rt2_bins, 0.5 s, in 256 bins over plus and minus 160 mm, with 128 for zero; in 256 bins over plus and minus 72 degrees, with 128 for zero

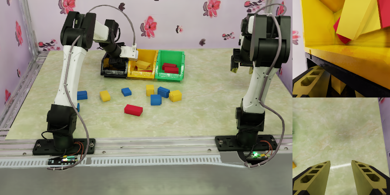R 291 -355 121, 37 -6 -93, -17 -98 0, 48. L 540 119 39, 50 -39 -77, -80 12 -58, 41. Camera -835 50 748, 83 -2 -55, -2 -100 0

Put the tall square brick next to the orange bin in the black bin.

0 128 128 128 128 128 128 123 87 120 184 123 144 133 80
